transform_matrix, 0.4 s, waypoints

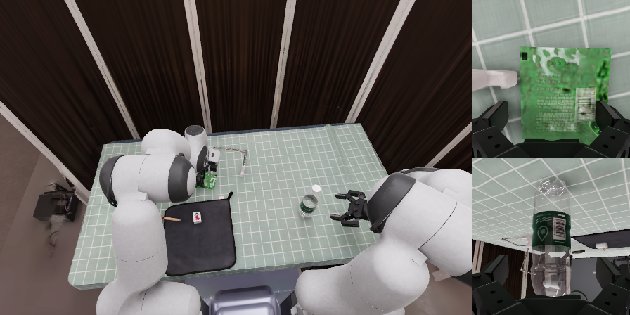R 338 -355 146, 38 78 -50, -90 44 1, 85. L 565 176 8, -5 0 -100, -98 17 5, 85. Camera -85 20 1101, 57 0 -82, -2 -100 -2
right matrix: -0.227 -0.897 0.380 0.338 -0.450 0.442 0.776 -0.355 -0.864 0.005 -0.503 0.146; gripper: 0.085
left matrix: -0.165 -0.985 -0.054 0.565 -0.986 0.165 0.003 0.176 0.006 0.054 -0.999 0.008; gripper: 0.085

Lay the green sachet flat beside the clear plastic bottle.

right matrix: -0.228 -0.898 0.376 0.338 -0.451 0.440 0.776 -0.355 -0.863 0.007 -0.506 0.146
left matrix: -0.165 -0.985 -0.045 0.539 -0.986 0.165 0.000 0.182 0.007 0.044 -0.999 0.007
